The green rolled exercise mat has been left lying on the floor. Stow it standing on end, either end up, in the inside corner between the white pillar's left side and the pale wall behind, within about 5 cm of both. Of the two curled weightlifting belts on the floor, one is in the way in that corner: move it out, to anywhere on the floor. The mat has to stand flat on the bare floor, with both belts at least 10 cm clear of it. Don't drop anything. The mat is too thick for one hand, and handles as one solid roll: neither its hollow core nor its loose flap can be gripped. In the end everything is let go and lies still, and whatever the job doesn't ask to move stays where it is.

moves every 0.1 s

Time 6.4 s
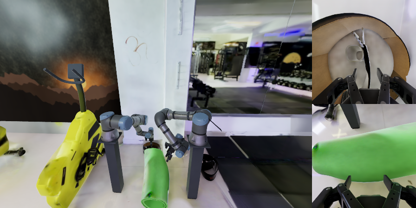C520 R526761510453587484499518598088 L480814628500600495498505600059

L500512499499500499460
L500507499499500499460
L500504500
L499502500500500500460
L499501500500500500463
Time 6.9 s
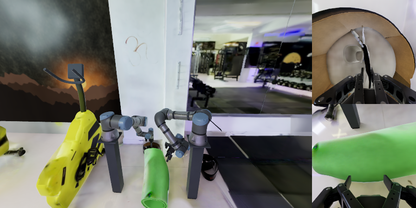C520 R526761510453587484499518598088 L480817628501600495498505600020

L499501500500500500478
L499500500500500500480
L499494499500500500483
L498487499500500500490
L496479498500500500491
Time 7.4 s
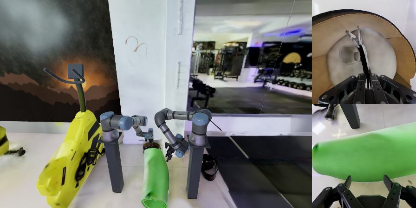C520 R526761510453587484499518598088 L479816627500600494498506600009

L495471500500500500491
L495469501
L496469501
L497476502
L499483502
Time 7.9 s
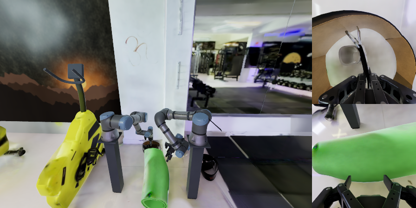C520 R526761510453587484499518598088 L478809627500600494498506600009

L500489503
L500493503
L501495503
L501496503
L501498502
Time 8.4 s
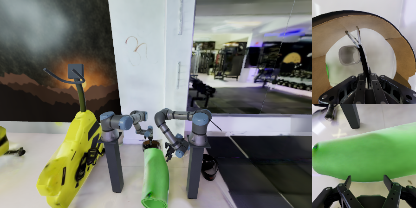C520 R526761510453587484499518598088 L478807627500600494498506600009

hold
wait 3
L492501500
L484501500
L470501500
L458500500
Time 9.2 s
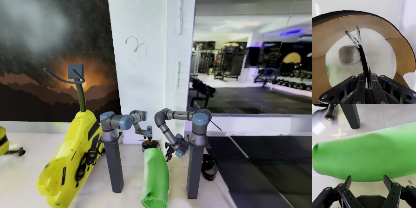C520 R526761510453587484499518598088 L474807627501600495498505600009

L443499502
L432499502
L421499502
L413499502
L408499502
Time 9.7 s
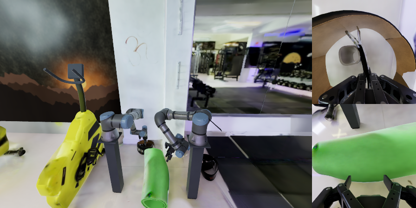C520 R526761510453587484499518598088 L454807628501600495498505600009

L406499502
L407499494
L408499486
L419500467
L428501449
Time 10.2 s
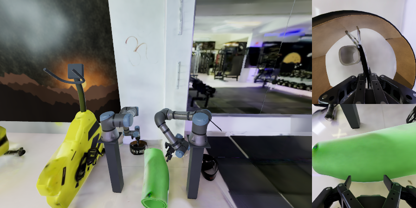C520 R526761510453587484499518598088 L427807626501600495498505600009

L437502435
L443502426
L447502421
L449502420
L452501422
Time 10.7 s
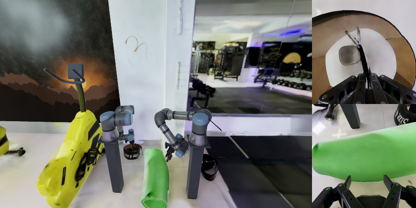C520 R526761510453587484499518598088 L409807604501600495498505600009

L454501425
L459505431
L463509436
L473517450
L481524463
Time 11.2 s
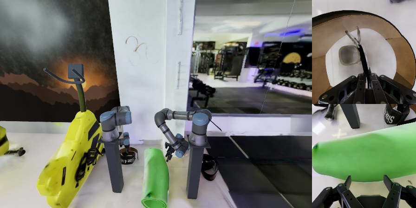C520 R526761510453587484499518598088 L397809586500600495498505600009

L489526476
L494526484
L497519491
L499513494
L500508496
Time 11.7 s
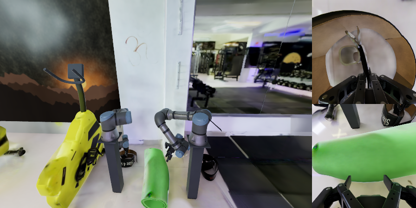C520 R526761510453587484499518598088 L394815582500600495498505600009

L500504496
L500503497
L500502497
L500501498
hold
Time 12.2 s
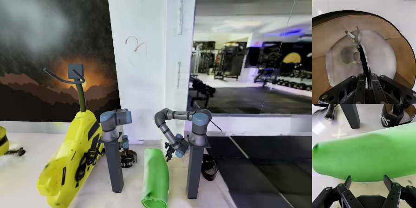C520 R526761510453587484499518598088 L394816581501600495498505600009

hold
hold
L501500499500500500540
L501500499500500500540
L500500499500500500540
L500500500500500500540
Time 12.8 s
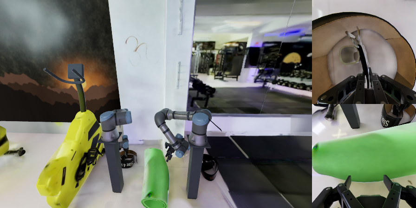C520 R526761510453587484499518598088 L394816581501600495498505600021

L500488502500500500537
L499476504500500500521
L499458505501500500506
L499443507
R498504501499500499500 L507430498500499500500
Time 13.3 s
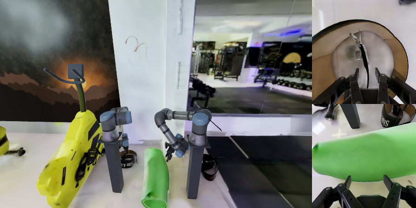C520 R526761510454587484499518598088 L394808581501600494498506600050

R497508502 L515421489
R496516504497500498500 L532425470498498498460
R495523506496500497500 L546432453497498497460
R496530506496500497500 L558446437495498496460
R498534506496500497500 L566459427493498495490
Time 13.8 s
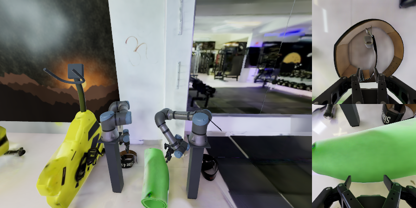C520 R525767511456588481500521598088 L405788570503600491496509600035

R500537505496500497500 L571470420492498495460
R502539505496500497500 L573479416492498494473
R504540504497500497500 L573484413491498494488
R505541503497500498500 L573488411491498494490
R506539501 L570490411491498494493
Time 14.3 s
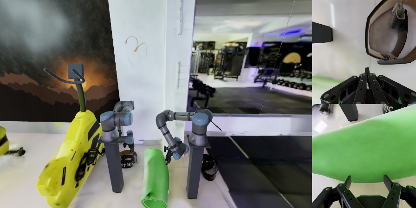C520 R525778512458588478500524597088 L427781545509598483495518598001

R507538500 L566491413492499493500
R509535498500500501500 L559492420493499493500
R510533496502500502500 L554493425494499493500
R512530493503500503500 L546494434495499494500
R513527491505500505500 L539495440497499494500
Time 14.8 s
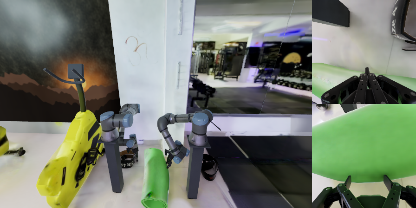C520 R528789511458588478500524597088 L444779521516596476495525597000

R514522490506500505500 L531495450498499495500
R514518489506500505500 L525496458499499495500
R511512491505500504500 L517497471499500497500
R507507494503500503500 L511498482
R504504497 L506499490
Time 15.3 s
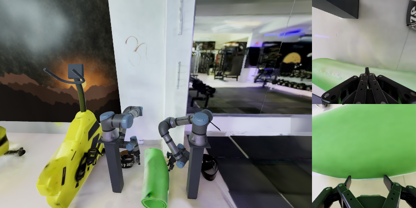C520 R532794508454587483499519598088 L451778509520595474496527596000

R502502499 L503500495
L502500498
hold
hold
hold
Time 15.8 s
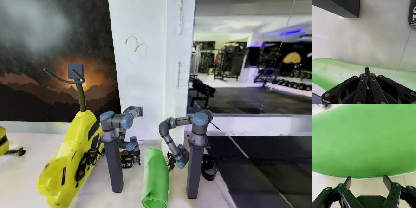C520 R532794508453587483499518598088 L452778508520594474496527596000

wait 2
R499507500 L500507501
R498514499 L501515501
R497526499 L503526500
R497535498 L504535499
R496540498 L505540498
R495543498 L506543498
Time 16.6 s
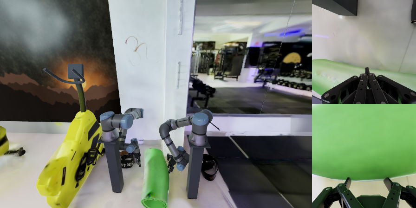C520 R531802508453587483499518598088 L453786508520594474496527596000

R491538499 L510538498
R486533499 L515532499
R483523499 L517523499
R482516499 L519515499
R483509499 L517509499
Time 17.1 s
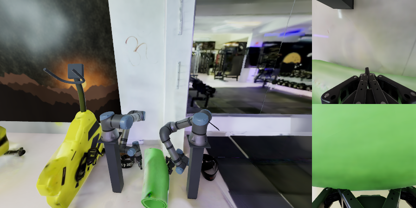C520 R527811508453587483499518598088 L457794508520594474496527596000

R485505500 L516505499
R487502500 L513502500500499499500
R488500501501500500500 L510500501
R488498502 L508499503
R488497504501500501500 L507499503
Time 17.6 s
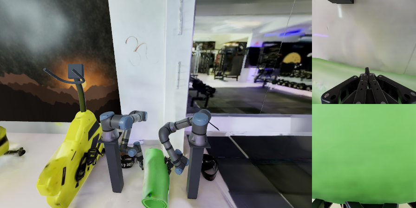C520 R524812508453587483499518598088 L460795508521594474495527596000

R488496504501500502500 L505499504
R487495505 L505499504500500498500
R488490505 L505494504
R490486504 L504490503
R491478503 L504482503
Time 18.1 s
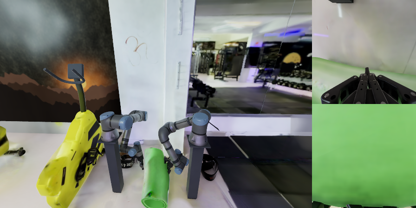C520 R523811508453587484499518598088 L461794508521594474495528596000

R492472503 L504476502
R492468503 L504472502
R492466503 L503470502
R492468503 L503471502
R492470503 L503473502
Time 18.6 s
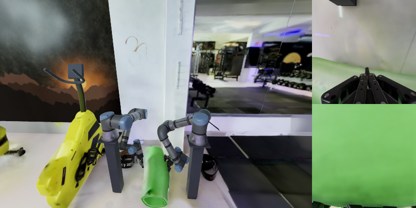C520 R523803508453587484499518598088 L461787508521594474496528596000

R492477503 L503480502
R492483503 L503486502
R492488502 L504491502
R492492502 L504495502
R492494502 L504497502
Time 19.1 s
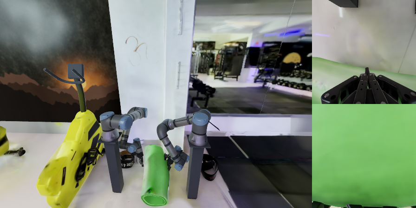C520 R523799508453587484499518598088 L461783508521594474496528596000

R492495502 L504498502
R492495503 L504498502
R492495503 L504498502
R492495503 L503498502
R492495503 L503498502
R492496503 L503498502
R492496503 L503498502
R492496503 L504499502
R492496503 L504499502
R492496503 L504499502
R488490507502499501500 L501495506501500498500
R483484512 L499491509502500497500
R478473520504499498500 L492485517504500495500
R474464528505500497500 L487479524505500493500
R471452538508501494500 L483473535508501491500
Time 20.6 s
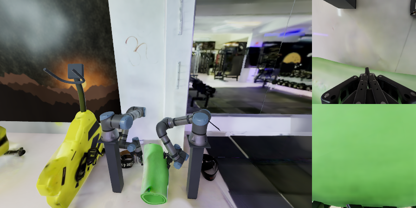C520 R521795512455588486499516599088 L458780511524594476496526597000

R468442546511502491500 L479468545510502489500
R468430557515504488500 L479463559514504486500
R468421566519506486500 L480459571518506483500
R469413572523509484500 L483456583522508481500
R471407576526511483500 L486453592526510480500
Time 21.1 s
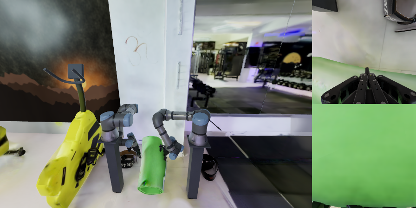C520 R516776529468595502505500600088 L452770530536592489504511599000

R473404577530513482500 L490450599529512479500
R472402576532514481500 L492449603532513479500
R474405573534515482500 L497447605534515479500
R477408569535516483500 L502446605534515479500
R479415565536516484500 L507447605535516480500
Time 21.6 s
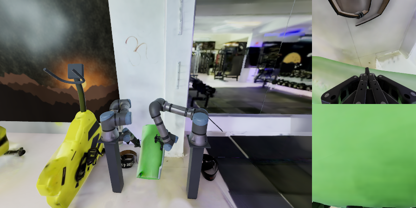C520 R513750551491593536516466593088 L450755561555583511516476596000

R480421562537517484500 L510448604536516481500
R482430559538517485500 L514450602537517482500
R485438557538517487500 L518451600537517483500
R486450557539517488500 L521455599538517484500
R487459557539516489500 L523459599538517485500
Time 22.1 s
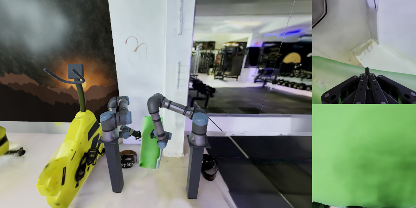C520 R512732569516572567522431569088 L453741593572563529524439575000

R488472557538516490500 L523466595536517487500
R488482557537515491500 L523472591535516488500
R489493556534513492500 L522480583532515490500
R490501555531511493500 L521486576529513491500
R491506551527509495500 L519492565525511493500
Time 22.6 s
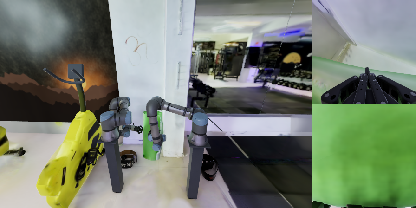C520 R511728585534542584521409536088 L458733621583543536525414545000

R491509548524507496500 L517497557522509494500
R491510540520505497500 L514500544518507495500
R491509534516504498500 L512502535514506496500
R492505525511503499500 L510502521509504497500
R492501517508502500500 L509502511506503498500
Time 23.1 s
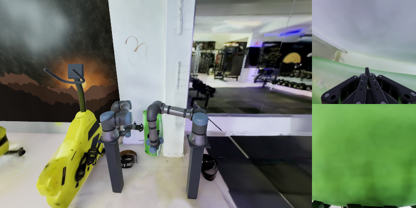C520 R511733596541524588519403518088 L461733635587532538523406526000

R492498511505501500500 L507501503503502498500
R492496507503500500500 L507501499
R492495505 L507501496
R492495504 L506501495
R492495504 L506501495
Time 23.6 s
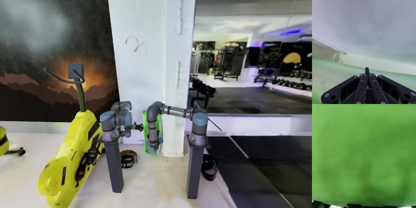C520 R511733597542522588518403516088 L461733637587531538523406524000

R492495504 L506501495
R492494504 L506501495
R492494503 L506501495
R492494503 L506501494
R492494503 L506501494
R493494503 L506500494
R492494503 L506500494
R496497507 L510503498
R500500510 L514506501
R505504515 L519510506
R510507518 L524513509
R511510519 L525516510
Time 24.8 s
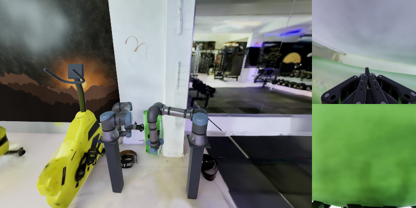C520 R513735600542522588518403516088 L463735640587531538523406524000

R511512519 L525517509
R508512514 L521518505
R504513510 L516518501
R501511506 L512516498
R499509504 L508514497
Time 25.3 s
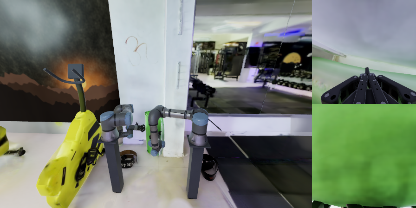C520 R517740603541522588518403516088 L467739643587531538523406524000

R498507503 L507511496
R497505502 L505508496
R497502502 L505506496
R496500501 L505504496
R496498501 L505503496
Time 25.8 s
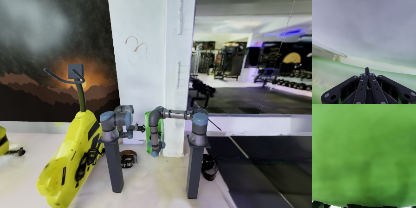C520 R517742604541522588518403515088 L467741643587531538523406524000

R496497501 L505502496
R496497501 L505502495
R496497501 L505502495
R496497501 L505501495
R496497501 L505501495
R496497501 L505501495
R496497501 L505501495
R496497501 L505501495
R496497501 L505501495
R496497501 L505501495
R497498500 L503502497500501500500
R498500500500500500500 L502502498
R499501500 L501503499500500501500
R500502500 L500503500
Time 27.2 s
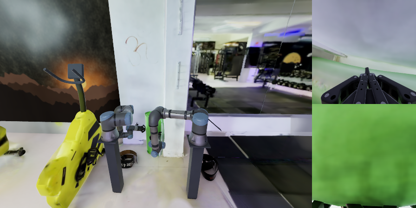C520 R517742604541522588518403515088 L467742644587531538523406524000

R500502497 L498503500
R500502494 L496502500
R499501488 L491501500
R498499482 L486499500
R495496471499496500500 L476495498501499498500
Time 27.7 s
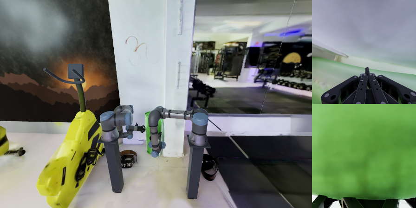C520 R518743601541522588518403515088 L466743643587531538523406524000

R493494461499493500500 L467491495502498497500
R491493452498489500500 L459489492503496495500
R490492447497487501500 L454488489503495494500
R490491447497486501500 L454488488503495494500
R490491449497487501500 L456489488503495494500
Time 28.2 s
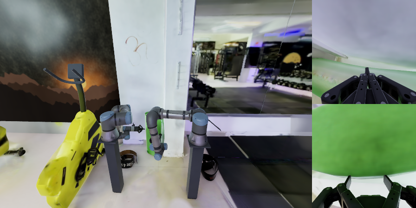C520 R515741588532524592517403519088 L454739641587526542518404523000

R491492455497488501500 L462492488503496495500
R492493461498490501500 L468493490502497496500
R494495473498493501500 L478496492501498497500
R496496482499495501500 L486498495
R497497490500497501500 L492499497
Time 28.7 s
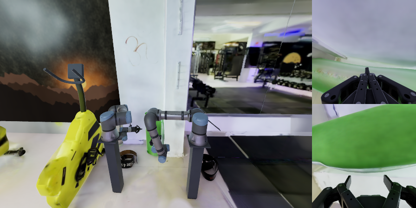C520 R514740577523526594516404523088 L445738638587522545513403521000

R498498495 L496499499
R498499497 L498499500
hold
hold
hold
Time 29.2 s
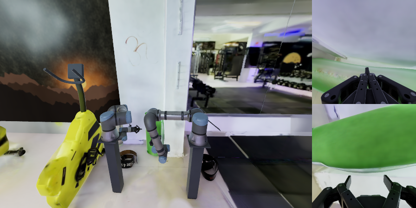C520 R513739576522526594516404523088 L445738638587522545513403522000

hold
hold
hold
hold
hold
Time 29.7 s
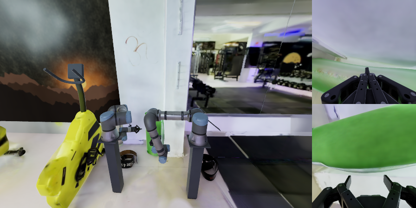C520 R513739576522526594516404523088 L445737638587522545513403521000

hold
hold
hold
hold
hold
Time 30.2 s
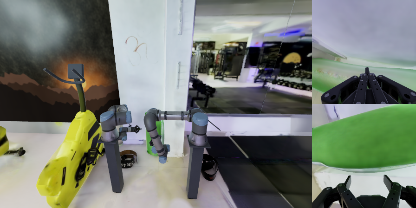C520 R513739576522526594516404523088 L445737638587522545513403521000

done
